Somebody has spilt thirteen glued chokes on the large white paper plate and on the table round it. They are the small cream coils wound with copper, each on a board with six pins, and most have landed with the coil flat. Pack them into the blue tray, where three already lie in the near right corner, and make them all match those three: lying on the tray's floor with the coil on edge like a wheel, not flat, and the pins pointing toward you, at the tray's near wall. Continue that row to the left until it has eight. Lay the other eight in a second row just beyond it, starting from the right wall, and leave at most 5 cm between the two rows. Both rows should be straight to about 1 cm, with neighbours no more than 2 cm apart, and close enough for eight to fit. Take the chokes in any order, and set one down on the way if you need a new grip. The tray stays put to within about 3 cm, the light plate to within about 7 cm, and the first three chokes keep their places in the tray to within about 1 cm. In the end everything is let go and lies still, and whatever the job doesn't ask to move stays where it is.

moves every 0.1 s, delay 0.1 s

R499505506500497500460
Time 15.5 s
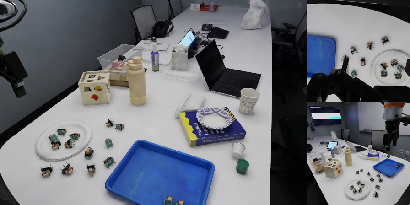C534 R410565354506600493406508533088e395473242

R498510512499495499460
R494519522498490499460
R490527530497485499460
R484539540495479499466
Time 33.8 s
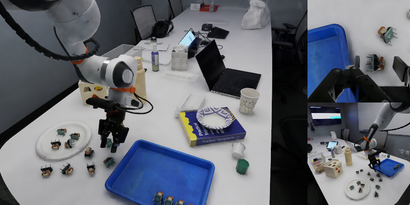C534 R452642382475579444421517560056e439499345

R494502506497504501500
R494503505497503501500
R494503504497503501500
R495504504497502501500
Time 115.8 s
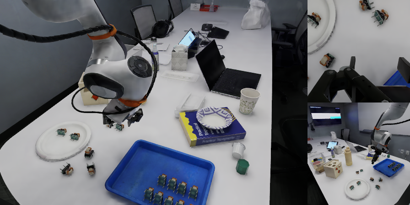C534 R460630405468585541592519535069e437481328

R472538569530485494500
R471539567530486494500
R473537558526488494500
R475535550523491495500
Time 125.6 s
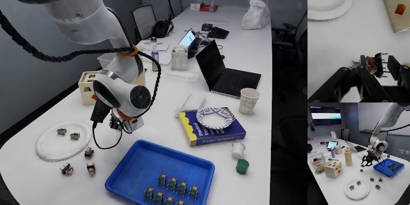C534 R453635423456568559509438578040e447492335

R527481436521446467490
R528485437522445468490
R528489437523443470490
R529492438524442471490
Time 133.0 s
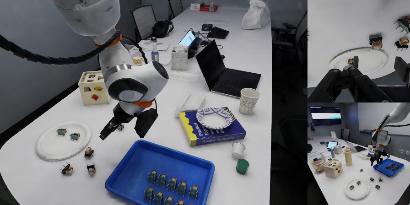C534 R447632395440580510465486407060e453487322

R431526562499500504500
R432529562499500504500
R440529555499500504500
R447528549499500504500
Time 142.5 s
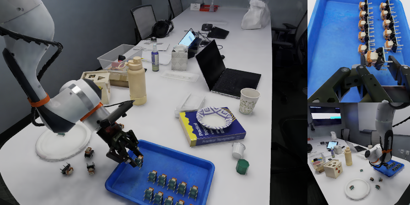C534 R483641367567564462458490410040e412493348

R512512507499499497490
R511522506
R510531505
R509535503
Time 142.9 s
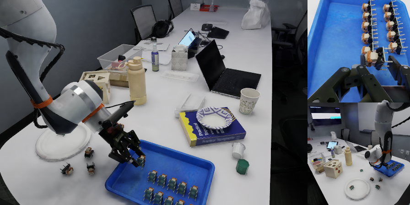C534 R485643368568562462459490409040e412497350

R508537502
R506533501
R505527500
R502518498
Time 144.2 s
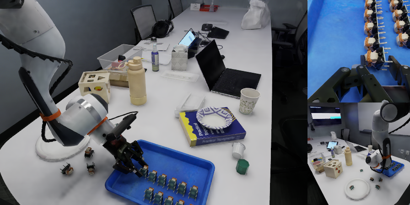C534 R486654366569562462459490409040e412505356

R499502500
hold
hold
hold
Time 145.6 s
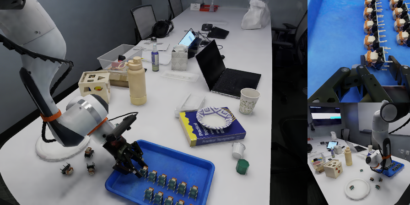C534 R486654366569562462459490409043e412506356

R500500500500500500508
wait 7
R497489498499501501500
R494479497498501501500
R490466500498502501500
R486453502498503502500
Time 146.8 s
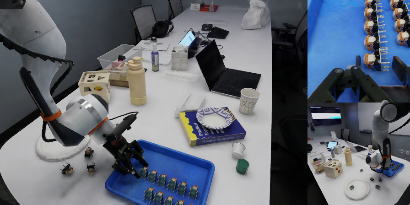C534 R486654367569562462459491409054e412504355

R477447504500507504500
R470446504502512506500
R461452507504519508493
R456458509505525509493
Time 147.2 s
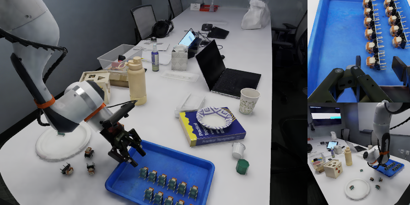C534 R483643371566564460452493412053e412496350

R448466514505534509494
R444471521506541508500
R440482530503546506500
R439492537500548504500
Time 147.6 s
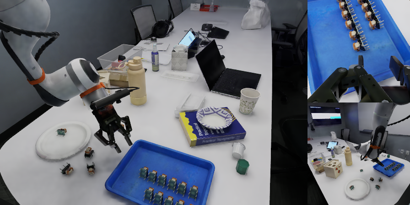C534 R468633377545571446425497434046e413491346

R437503541495549502500
R436513542492548500500
R438522540489544499500
R440527538487541498500
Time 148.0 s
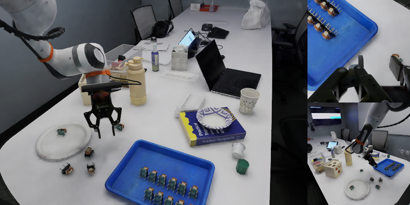C534 R451630387513570430403496477046e415499351

R447525531486534499500
R453522526487528499500
R462515514490521499500
R467508503493516499500
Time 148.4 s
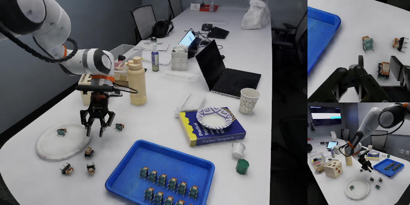C534 R436638395489561422401499514046e417517360

R476501500496510500500
R482496500498506501500
R486493502499504502500
R487493502499503503500
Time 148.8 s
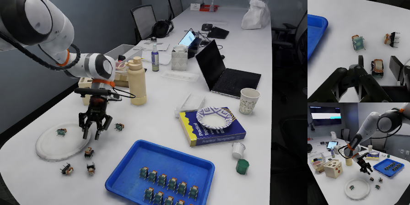C534 R433640394485559421402502520046e418522361

R487493501499503503500
R487493501499503503500
R490494501499502502500
R494495501
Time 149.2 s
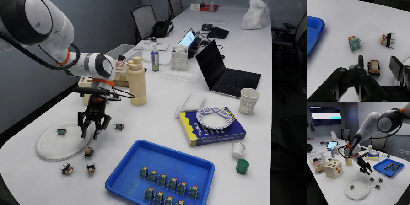C534 R431639395483559421402500521046e418522361

R497497500
R499498500
hold
hold
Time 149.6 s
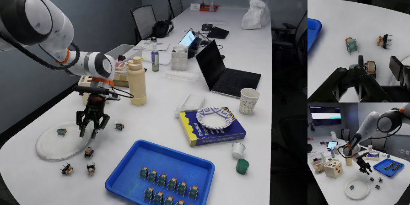C534 R430638395482558421402500522046e418522361

R501507498501498500500
R503514497502496499500
R502522495502496499500
R502530493502497499500
R502536491502497500500
R501538491
R500533490501498500500
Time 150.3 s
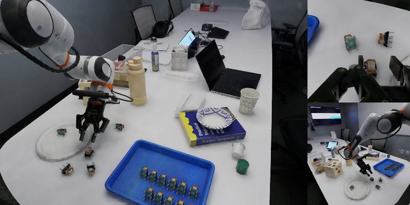C534 R429643394482558421402500522046e418524362

R499526490500499500500
R500519493
R501515496
R502512499
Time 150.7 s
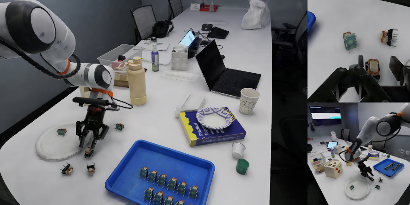C534 R428648391482557420402500521046e418527362

R502511500
R502510500
R502510500
R502511500502499500460
R501509499501499500460
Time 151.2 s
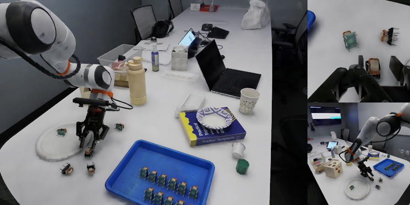C534 R428649391482558420402500521044e418527362

R501507498501499500460
R501504499501499500466
R500501499500500500476
R500499500500499500485
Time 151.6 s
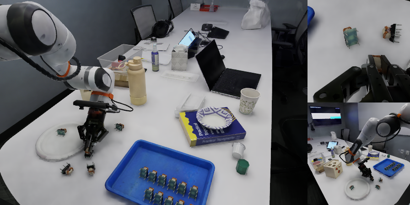C534 R429651391483558421402500521015e418528363

R499486495499499501485
R499474491497499501486
R500464490
R502455489497498500490
R503454491
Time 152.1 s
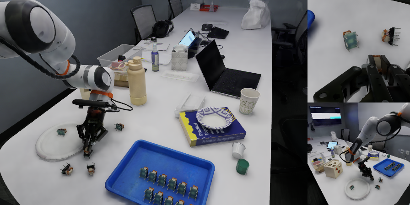C534 R428649390482558420402500522015e417525362

R504456492498498499490
R504470497499498499490
R504483502500499499490
R504490501
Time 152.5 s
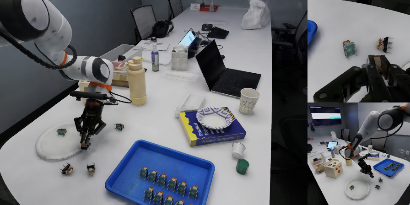C534 R428640391482559421402499522015e417519361

R504493499
R504494498
R504494498
R504494498
R504494498
R504494498
R503494499
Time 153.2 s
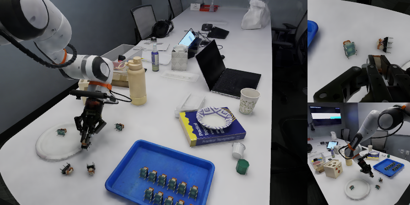C534 R428640391482559421402500522015e417518360

R502495500
R501496500
R501498501
hold
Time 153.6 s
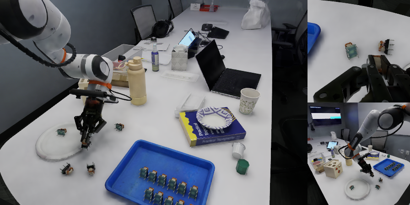C534 R429638390483558420402500521015e417518360

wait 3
R500499498501503497490
R500497496502506494490
R505491491501512486490
R507487486500518479490
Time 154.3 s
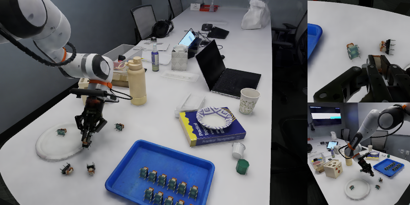C534 R430638390483558420403503523015e416517360

R513485481500526470490
R516484477500533463490
R520486474499540457490
R522487472499545453490
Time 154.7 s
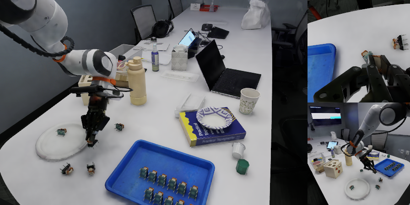C534 R437632386484561422416533543015e415510357

R524492472498548452490
R526495472497549451490
R527500473496551451490
R528504474496551451490
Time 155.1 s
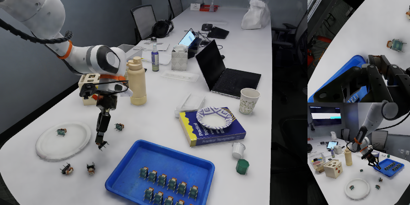C534 R448628378482565427467566567015e412503354

R531510475496552451490
R534515476495552451490
R535518475494553452490
R536521475494553453490e499508505
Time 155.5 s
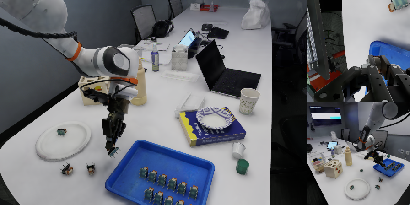C534 R461628369480571432545568557015e411501353

R538525475493553453490e499514508
R539527475492554453490
R538529476492553456490
R538531477492551458490
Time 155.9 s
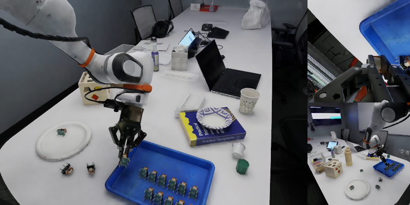C534 R472632361477574437591539514015e411504355

R534530480493545463490
R530529482494540468490
R520523485496532477490
R511517488497526484490
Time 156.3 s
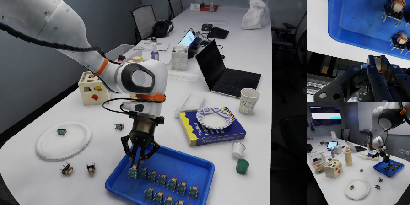C534 R481638355476577441596508472015e412510357

R506512493499517490490
R503510497501511494490
R502509500502507496490
R501508501502505497490
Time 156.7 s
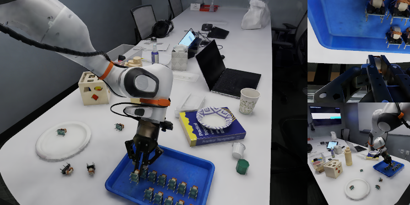C534 R482639353475577442592501461015e412512358

R501508500502504498490
R501509500502504498490
R503514500502503498490
R505518501
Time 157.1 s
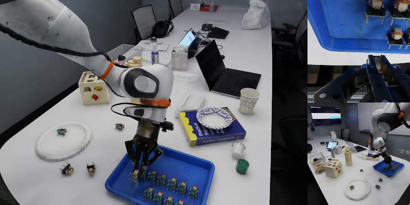C534 R482639353474578443591501459015e412512359

R506524500501500500490
R506530501
R506533501
R507534502500498501490
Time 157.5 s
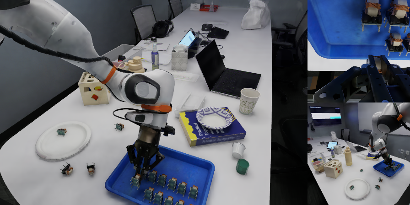C534 R483646352474579444590500457015e414515360

R505529500
R502525499500499500490e512513503
R501518501e510508501
R501513503
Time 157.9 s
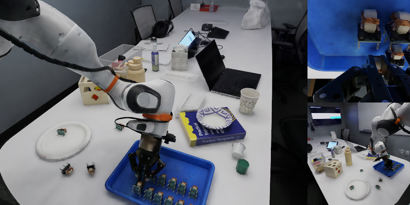C534 R483653350474578443591499458015e415520361

R502508505
R502505506
R501505506
R501505506
R501505505
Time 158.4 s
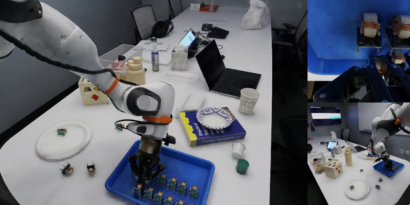C534 R484653350474578443591499458015e416520361

R501504504
R501502502
hold
hold
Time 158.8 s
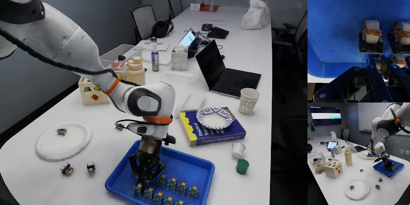C534 R484655352474579444590500457015e417520361

hold
hold
hold
R501499499499500500514
R500499499500500500511
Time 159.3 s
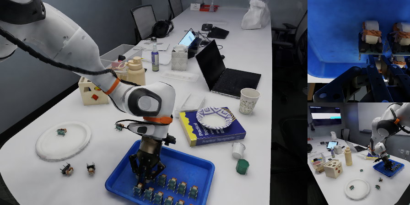C534 R484655351474579444591500458015e418520361

R500500500500500500511
hold
hold
hold
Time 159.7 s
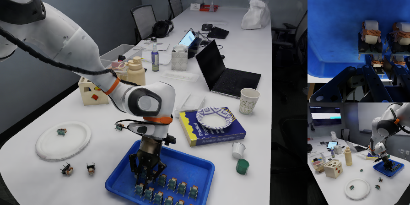C534 R484654351474579444591500458026e418520361

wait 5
R497489499499500501500
R494479498499501502500
R492466501500500503500
R490454505501500504500
R481448512505498508500
R471446517508496512500
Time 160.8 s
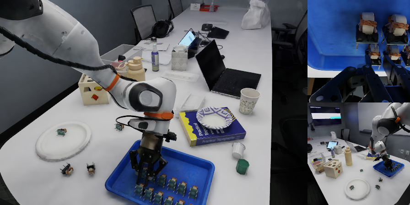C534 R485647353474578443591500459026e417516359

R455453526514492520526
R443461533520488525527
R431467541526483531524
R421470547530480535515
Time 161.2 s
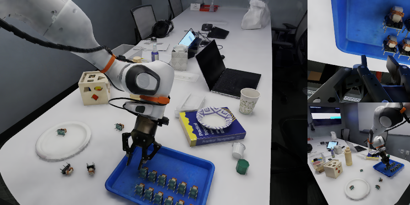C534 R474637363465580451593523471046e416505355

R415474552534478536506
R415477555537477536500e514463474
R418484558539476534500e515472478
R421490560541475531500
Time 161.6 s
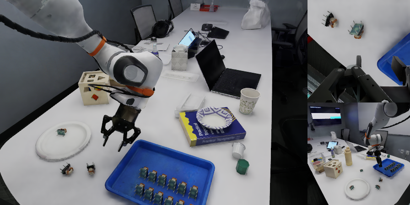C534 R451633381449579467582556507052e418497350

R424496562543476529500
R425502563544476527500
R425511565545477525500
R426519567546477524500
